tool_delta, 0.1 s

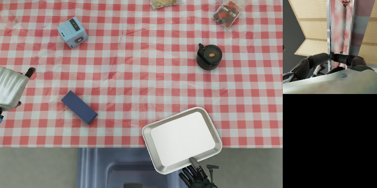R 179 825 -38, -36 -26 89, -11 96 24, 5, tips 8 103 103, -10 111 138, -16 91 88, -32 91 75, -50 89 66. L -340 687 175, 9 98 19, 42 -21 89, 92, tips 14 73 134, 26 151 141, 27 87 81, 43 82 71, 59 85 60. Camera 862, 2 98 22, 100 -2 0

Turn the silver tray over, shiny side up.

R502469522500499499495t500500498i500500500m500500500l500500500 L500500500500500500507t500501500i500499500
